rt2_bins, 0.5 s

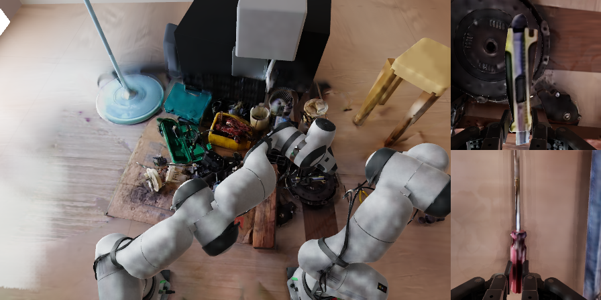R 334 -818 14, -12 -14 -98, -1 -99 14, 16. L 390 -318 164, -9 1 -100, -100 1 9, 31. Camera -101 10 1187, 54 0 -84, -2 -100 -1

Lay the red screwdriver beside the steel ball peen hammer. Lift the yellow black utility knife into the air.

0 128 128 128 128 128 128 255 128 128 128 128 128 128 255
